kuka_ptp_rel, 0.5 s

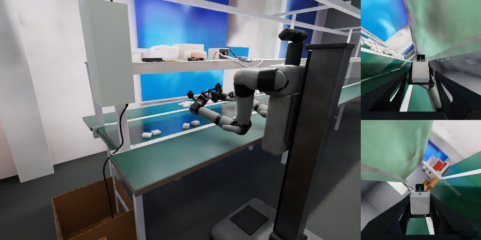R joints -3 9 7 -107 60 53 -44, 543 -52 203, 42 86 29, 67 -8 -74, 39. L joints 5 -19 11 -109 21 65 -68, 530 -21 189, 33 -86 39, -67 8 73, 62. Camera -412 920 442, 76 -57 -31, -60 -80 0

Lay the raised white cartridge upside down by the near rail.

R: PTP_REL {A1 -11.34, A2 15.17, A3 -9.87, A4 0.96, A5 -15.40, A6 4.65, A7 -3.43}
R: GRIP(0.0)
L: PTP_REL {A1 -2.64, A2 10.84, A3 11.94, A4 -2.86, A5 5.28, A6 7.53, A7 -9.33}
L: GRIP(62.9)
